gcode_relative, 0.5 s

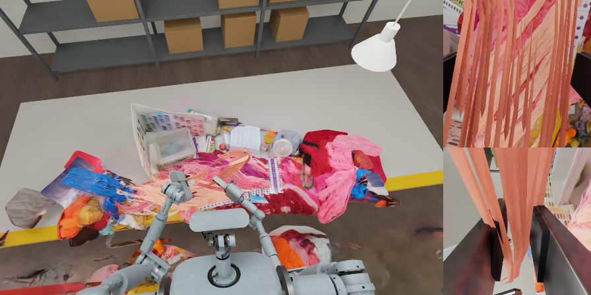R 562 0 269, 70 71 7, 6 4 -100, 17. L 532 139 293, 35 -23 -91, -91 -31 -28, 88. Camera 52 -6 1564, 48 -3 -88, -9 -100 -2

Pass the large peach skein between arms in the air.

T1 G91 G1 X0.0 Y0.0 Z0.0 A0.0 B0.0 C0.0 S0.0
T2 G91 G1 X-14.4 Y11.6 Z60.2 A-2.5 B8.5 C3.0 S88.0
